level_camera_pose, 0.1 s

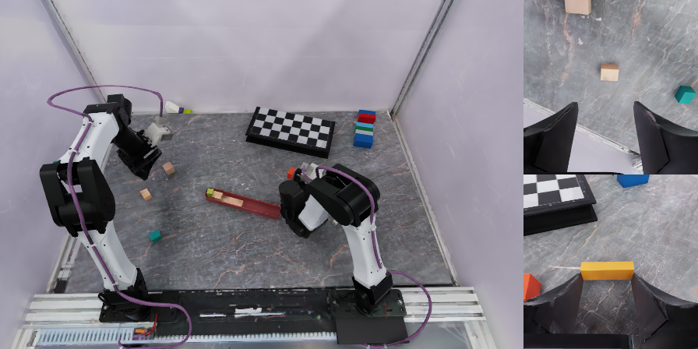R 183 868 577, 56 11 82, 83 0 -56, 55. L -369 777 558, 18 97 17, 65 1 -76, 59. Camera 906, 0 82 57, 100 0 0
R546717394556511582583500444055 L408694389518597517565501424059

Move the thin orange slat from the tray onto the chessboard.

R545718394555511583583501444045
